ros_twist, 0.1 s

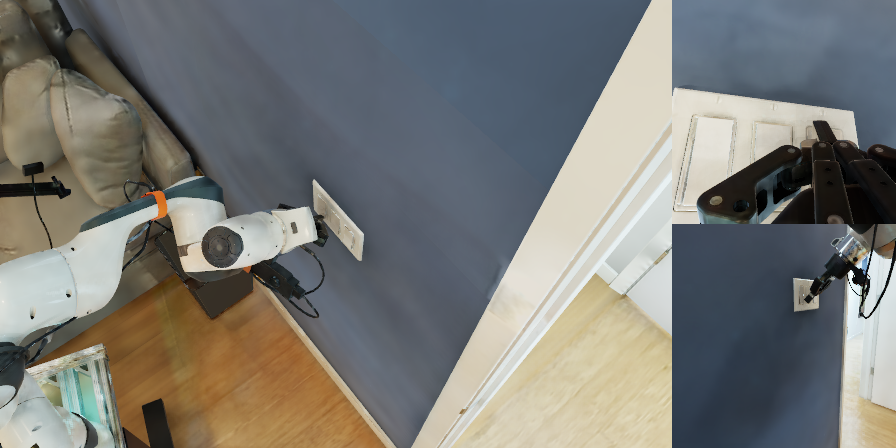R 648 181 382, 60 37 -71, -53 85 0, 0. Camera 449 -453 1515, 18 47 -87, 94 -35 0

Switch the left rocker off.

twist: {linear: {x: 0.024, y: 0.026, z: -0.004}, angular: {x: 0.00, y: 0.00, z: 0.00}}
gripper: {position: 0.000}
